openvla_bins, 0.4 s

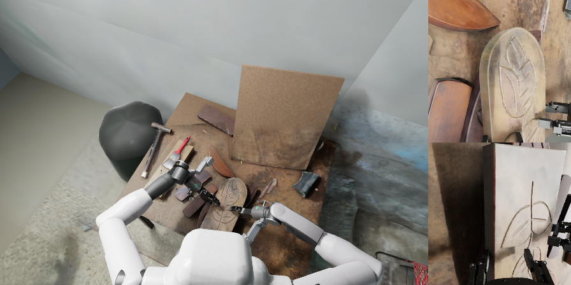R 106 328 1179, -50 20 84, -75 -59 -30, 53. L -1 285 1202, 54 63 56, 71 0 -70, 41. Camera 1260, 2 -49 -87

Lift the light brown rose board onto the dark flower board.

128 131 133 129 128 128 183 128 131 134 129 127 128 147
